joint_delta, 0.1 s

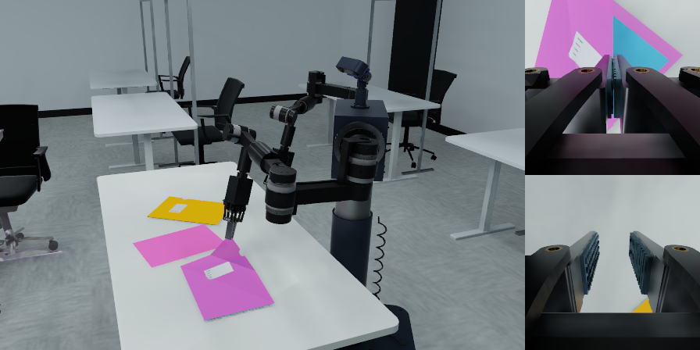R joints 1 54 -111 83 73 -62, 386 -79 105, 22 24 -95, 63 71 33, 27. L joints -4 59 -91 104 -105 146, 472 296 112, 15 34 -93, -37 -85 -37, 0. Torso joints 162. Base. Head 28 54. Camera 105 1694 860, 17 -92 -34, -98 -18 0

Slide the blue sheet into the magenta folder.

R500500500500500500502 L506510511517496508513 B500500500
